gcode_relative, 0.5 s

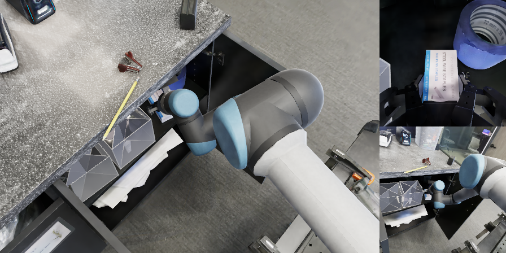R 832 -87 48, 55 -18 -82, -31 -95 0, 52. Camera 309 348 1154, 31 -35 -88, -74 -67 0

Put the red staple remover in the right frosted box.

G91 G1 X-52.1 Y2.3 Z39.1 A-0.3 B0.0 C1.1 S65.9
